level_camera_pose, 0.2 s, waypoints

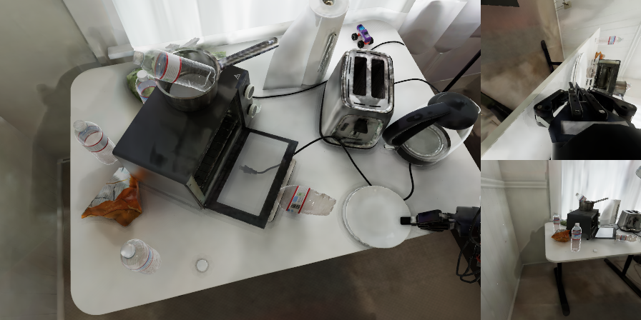R 446 828 190, -85 52 12, -51 -85 7, 8. Camera 856, 0 91 41, 100 0 0
R612707297415552512449415507008

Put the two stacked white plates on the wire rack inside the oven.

R612703297415551512449414507000
